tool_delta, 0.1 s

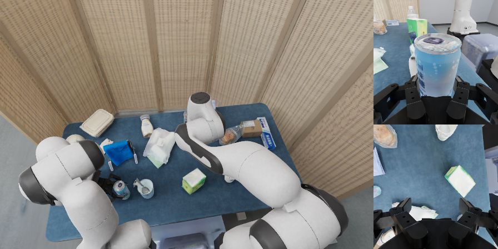R 55 887 507, 0 100 1, -11 1 -99, 85. L -308 1095 349, 92 38 -10, -11 -2 -99, 52. Camera 1185, 1 82 57, 100 -1 0

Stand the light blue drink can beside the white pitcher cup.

R499498501500500500501 L482499500500502502460
